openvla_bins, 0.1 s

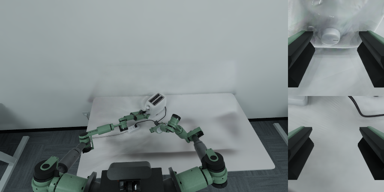R 93 259 1193, -20 17 97, 86 -44 26, 48. L 28 177 1435, 64 -5 77, 69 49 -54, 45. Camera 1272, 2 -64 -77

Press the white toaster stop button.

128 128 128 128 128 128 168 128 128 128 128 128 128 149
